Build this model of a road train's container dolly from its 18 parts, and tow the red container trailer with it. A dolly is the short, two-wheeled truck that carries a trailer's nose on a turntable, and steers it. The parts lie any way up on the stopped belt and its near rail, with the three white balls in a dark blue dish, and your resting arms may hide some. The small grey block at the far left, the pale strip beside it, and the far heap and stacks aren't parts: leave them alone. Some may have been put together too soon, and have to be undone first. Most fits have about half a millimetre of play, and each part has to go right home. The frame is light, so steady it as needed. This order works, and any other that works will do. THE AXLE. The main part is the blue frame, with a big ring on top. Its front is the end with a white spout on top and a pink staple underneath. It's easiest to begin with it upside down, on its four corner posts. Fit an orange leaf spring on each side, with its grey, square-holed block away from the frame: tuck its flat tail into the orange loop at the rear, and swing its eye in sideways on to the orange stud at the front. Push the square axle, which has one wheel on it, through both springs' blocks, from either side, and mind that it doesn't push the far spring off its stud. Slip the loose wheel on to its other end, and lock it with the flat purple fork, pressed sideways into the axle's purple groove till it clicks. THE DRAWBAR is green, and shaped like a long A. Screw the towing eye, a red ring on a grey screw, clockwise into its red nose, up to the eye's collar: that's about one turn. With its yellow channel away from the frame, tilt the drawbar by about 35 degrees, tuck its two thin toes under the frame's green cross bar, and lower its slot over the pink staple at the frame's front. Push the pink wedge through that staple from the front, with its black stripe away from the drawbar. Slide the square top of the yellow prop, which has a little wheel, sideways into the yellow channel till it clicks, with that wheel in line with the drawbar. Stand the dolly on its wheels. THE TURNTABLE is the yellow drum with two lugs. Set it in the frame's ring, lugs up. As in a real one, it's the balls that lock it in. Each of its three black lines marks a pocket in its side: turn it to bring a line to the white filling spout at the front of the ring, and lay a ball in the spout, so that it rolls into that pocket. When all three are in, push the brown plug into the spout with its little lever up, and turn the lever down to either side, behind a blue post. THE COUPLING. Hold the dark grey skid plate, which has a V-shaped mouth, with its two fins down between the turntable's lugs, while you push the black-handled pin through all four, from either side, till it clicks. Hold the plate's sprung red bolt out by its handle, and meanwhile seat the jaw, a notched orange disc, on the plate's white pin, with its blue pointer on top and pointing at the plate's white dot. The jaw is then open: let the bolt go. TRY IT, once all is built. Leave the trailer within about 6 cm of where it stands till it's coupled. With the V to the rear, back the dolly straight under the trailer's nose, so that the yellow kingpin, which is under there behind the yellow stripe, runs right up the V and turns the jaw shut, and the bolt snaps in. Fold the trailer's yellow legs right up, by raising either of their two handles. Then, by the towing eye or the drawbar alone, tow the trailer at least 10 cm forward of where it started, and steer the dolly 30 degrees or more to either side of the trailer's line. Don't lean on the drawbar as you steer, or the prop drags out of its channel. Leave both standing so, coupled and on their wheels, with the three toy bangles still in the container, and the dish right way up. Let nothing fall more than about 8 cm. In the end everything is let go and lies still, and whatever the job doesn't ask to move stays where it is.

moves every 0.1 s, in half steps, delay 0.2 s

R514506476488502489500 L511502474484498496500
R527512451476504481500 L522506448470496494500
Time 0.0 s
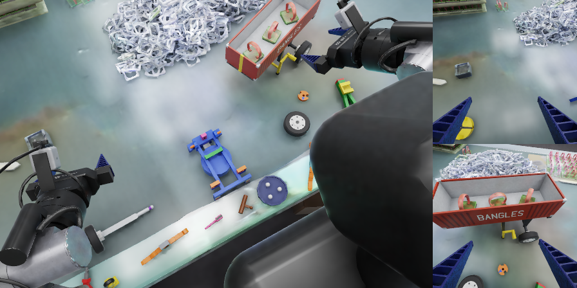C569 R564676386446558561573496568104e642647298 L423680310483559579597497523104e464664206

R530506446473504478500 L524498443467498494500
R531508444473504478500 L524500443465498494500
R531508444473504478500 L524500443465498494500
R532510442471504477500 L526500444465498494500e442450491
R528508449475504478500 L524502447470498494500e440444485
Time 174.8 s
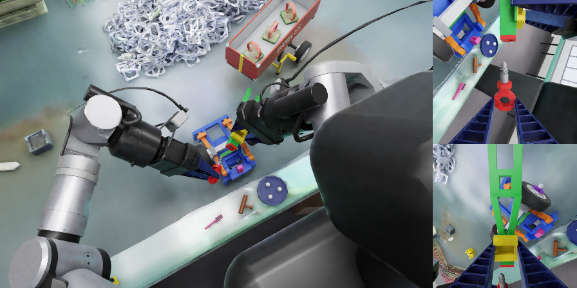C569 R514689328455587521577549460033e608647327 L501685300581557483557418494031e442636252

L510502507496502494490e503488520
L511502505e502484519
L506504505496502498490
L506500505
L503500504
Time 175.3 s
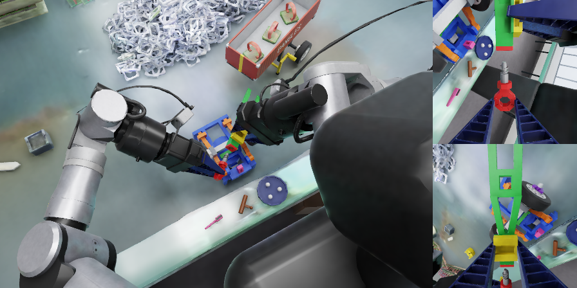C569 R514689328455587521578549461033e608646327 L504686302583552480553415495031e444636256

hold
hold
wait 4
L503500504501502498490
L505500507501504498490
L504502509
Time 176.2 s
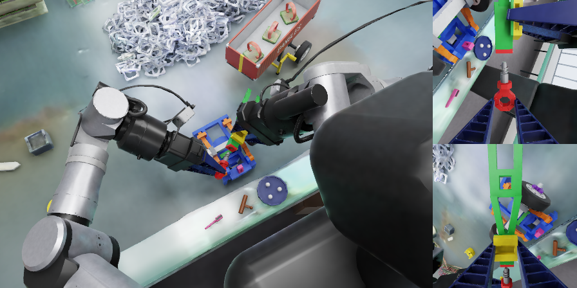C569 R514689328455587521578549460033e608646327 L504686303583551479552415495031e446636258

L502502505
hold
Le499492506
Le499492506
hold
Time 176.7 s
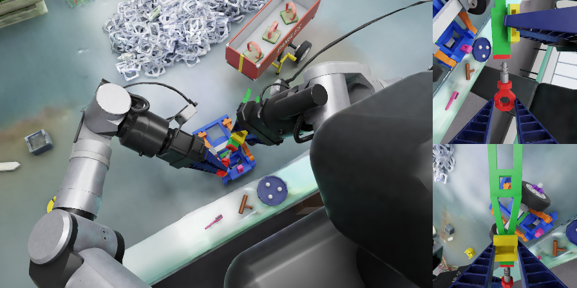C569 R514689328455587521578549460033e608646327 L505686304583551478551414494031e447636260

hold
hold
hold
L499500502
hold
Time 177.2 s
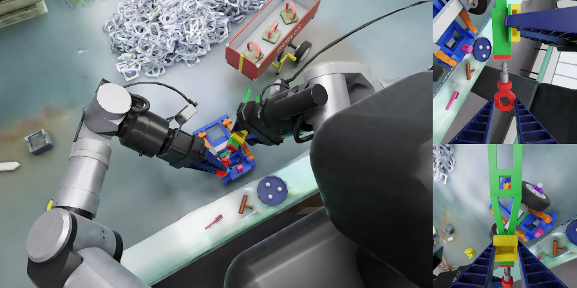C569 R514689328455587521578549460033e608646327 L505686304583551478551414494031e447635260

hold
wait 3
L502502505
L504502509
L503502508
L503502508
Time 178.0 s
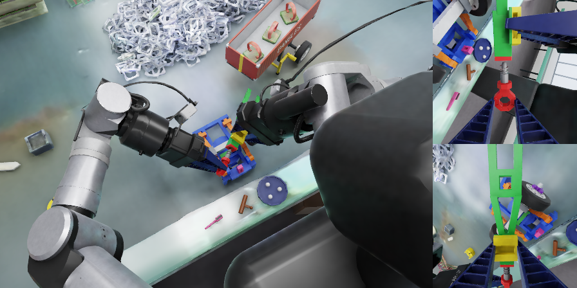C569 R514689328455587521578549460033e608646327 L505686305583551478551414494031e447635261

L504504509
L503502508
L503502508e503486515
L504504511e505484516
L504504511
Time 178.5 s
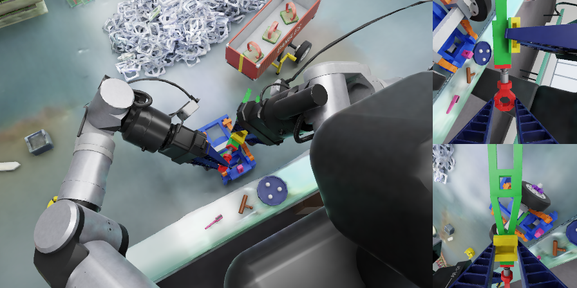C569 R514689328456587521578549460033e608646327 L506686307583551478551414494031e449635264

L502500505
hold
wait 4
L502502505
L504502511
L504502509
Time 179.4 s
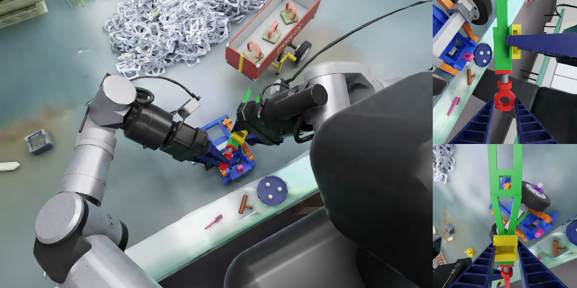C569 R514689328455587521578549460033e608646327 L507687309583551478551414494031e450633266

L503502508
L504502511498498499490
L504502511
L501502507
L500500500
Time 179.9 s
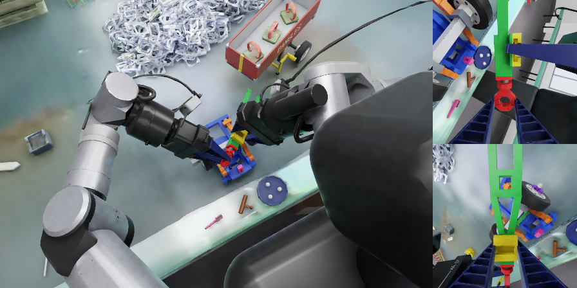C569 R514689328456587521578549460033e608646327 L508687311583550478551414495031e452633268

hold
hold
hold
hold
L501500503500500500514
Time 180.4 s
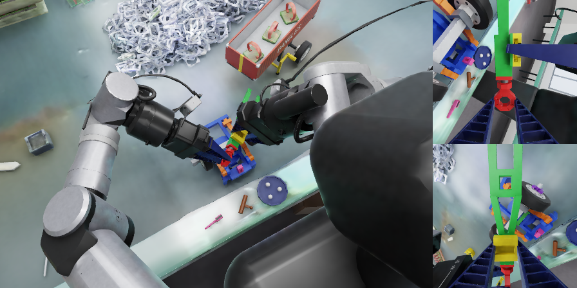C569 R514689328455587521578549460033e608646327 L508687310583551478551414495031e452633268

L501500503500500500514
L499500502500500500511
hold
hold
hold
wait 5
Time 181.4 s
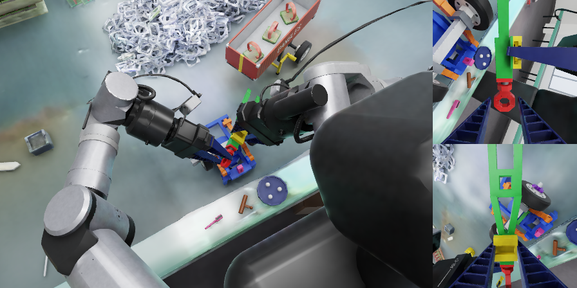C569 R514689328455587521578549461033e608646327 L508687311583551478551414496043e451632267

L475486505
L452470511
L466468510504484500479
L492476503512470499479
L505486487514470498488
L510488485517470497500
L510490485518468496500
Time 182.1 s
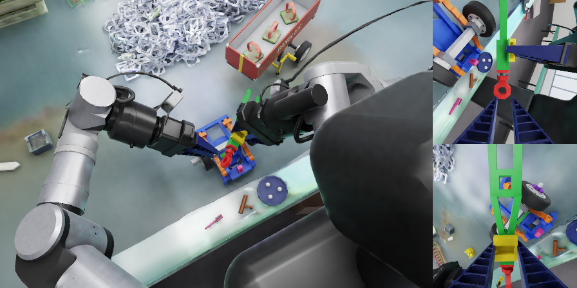C569 R514689328455587521578549460033e608646327 L501681313586552496552414499023e442631256

L509494482517470497500
L509496482519470498500
L508498484519470498500
L508500484519472498500
L507500486521472499500
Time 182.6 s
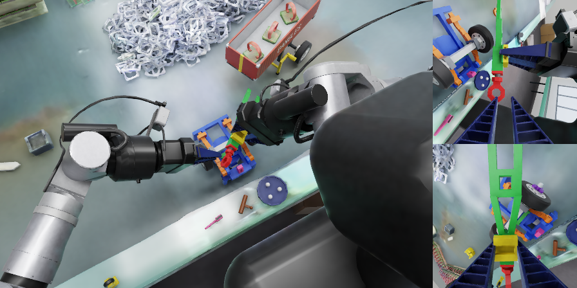C569 R514689328455587521578549460033e608646327 L503680311582548530550414499023e433631230

L507500486521470499500
L508500484519470498500
L508500484519472498500
L508500484521470499500
L507502486519470498500
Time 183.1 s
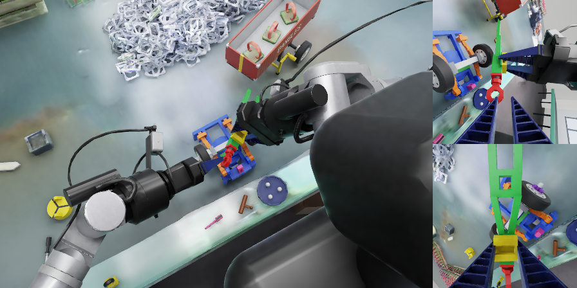C569 R514689328455587521578549460033e608646327 L503679309570539560551414496023e434631210

L508506484519470498500
L507508486519468498500
L507512486518468496500
L505514489513476496500
L499514493506484496500
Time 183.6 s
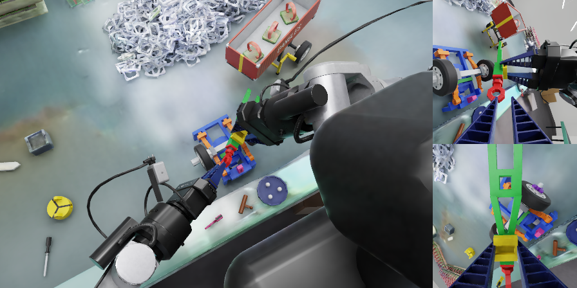C569 R514689328455587521578549460033e608646327 L504681307549524583552415494023e444637193

L497514496505488498500
L497514496505488498500
L497516496504488497500
L497516496504488497500
L497510496503494499500
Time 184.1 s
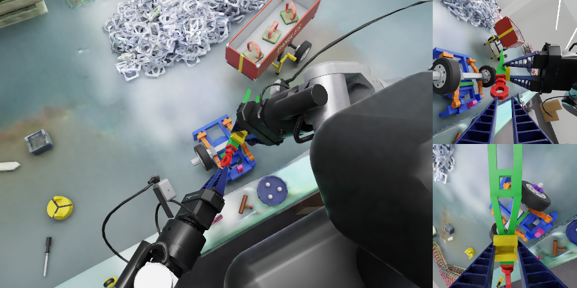C569 R514689328455587521578549460033e608646327 L505684306540518590551414494023e459648183

L497506496
hold
hold
hold
hold
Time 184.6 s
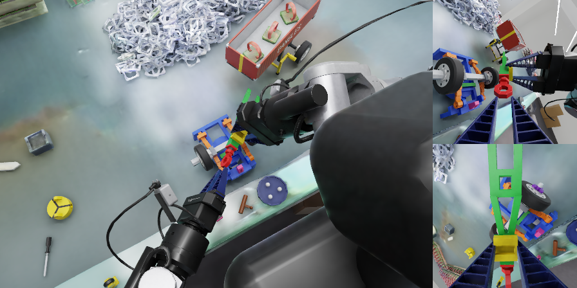C569 R514689328455587521578549460033e608646327 L504685306537517591551414495023e466650180

hold
L500500500482492460500
L500500500466484418500
L500502500462482407500
L502502501462484407500
L502502501462484407500
L500502500463484409500
L501502498462484407500
